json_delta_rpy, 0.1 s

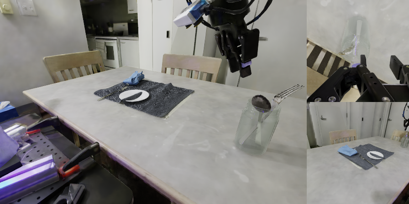R 461 -386 207, 22 -32 -92, 77 63 -3, 43. Camera 45 -443 299, 71 55 -44, 61 -79 -1

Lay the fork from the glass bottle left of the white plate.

{"arm": {"position": {"x": 0.1, "y": -7.9, "z": 0.2}, "rotation": {"roll": -0.1, "pitch": -0.4, "yaw": -0.5}}}
